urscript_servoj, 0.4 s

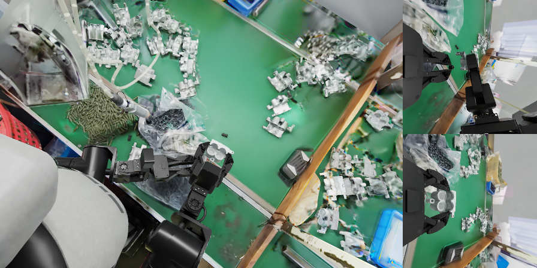R joints 36 -3 7 -142 2 46 4, 364 -158 147, 80 16 -58, 17 -98 -3, 66. L joints 15 20 -50 -109 15 10 11, 280 -137 106, 66 -67 -35, -63 -74 24, 11. Camera 245 -175 915, 16 12 -98, 61 -80 0
servoj([0.6240, -0.0602, 0.1251, -2.4849, 0.0338, 0.8015, 0.0782]) # right
rq_move(72) # right
servoj([0.2601, 0.3456, -0.8689, -1.8996, 0.2678, 0.1672, 0.1954]) # left
rq_move(224) # left

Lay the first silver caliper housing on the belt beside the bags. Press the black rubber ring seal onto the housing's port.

servoj([0.6149, -0.1199, 0.1298, -2.4836, -0.0467, 0.7925, 0.0129]) # right
rq_move(187) # right
servoj([0.1785, 0.2753, -0.8885, -1.8109, 0.2507, 0.1894, 0.1772]) # left
rq_move(255) # left
